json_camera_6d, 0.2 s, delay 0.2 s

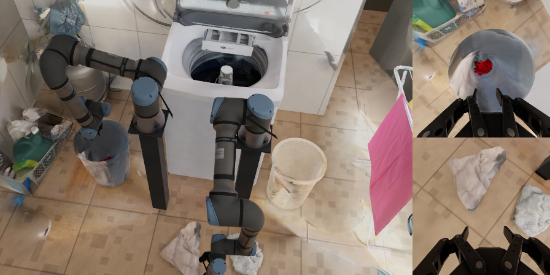R 23 733 2046, -11 43 90, 86 -41 30, 87. L -654 -6 2234, 3 58 81, 74 -56 37, 50. Camera 2264, 3 -59 -80
{"right": {"position": [0.023, 0.733, 2.046], "rotation": [-0.493, -0.807, 0.326, 0.863, -0.406, 0.301], "gripper": 0.087}, "left": {"position": [-0.654, -0.006, 2.234], "rotation": [-0.667, -0.591, 0.454, 0.744, -0.555, 0.371], "gripper": 0.050}}

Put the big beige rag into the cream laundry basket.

{"right": {"position": [-0.058, 0.760, 2.111], "rotation": [-0.495, -0.787, 0.367, 0.862, -0.393, 0.320], "gripper": 0.088}, "left": {"position": [-0.654, -0.006, 2.234], "rotation": [-0.668, -0.590, 0.453, 0.743, -0.556, 0.372], "gripper": 0.050}}
